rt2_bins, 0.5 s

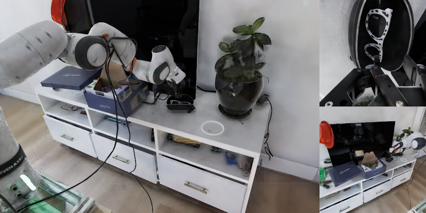R 834 -183 99, 41 -11 -91, 86 39 34, 40. Camera -140 -647 722, 71 45 -54, 49 -87 -7

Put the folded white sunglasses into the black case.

0 115 131 157 128 128 128 137
